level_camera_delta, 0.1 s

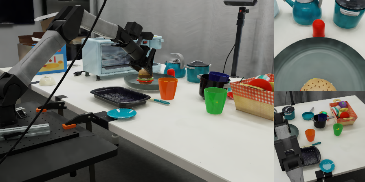R 38 257 1302, 55 59 59, 74 0 -68, 59. Camera 328, 0 26 97, 100 0 0

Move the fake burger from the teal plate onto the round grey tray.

R501507501501501500459
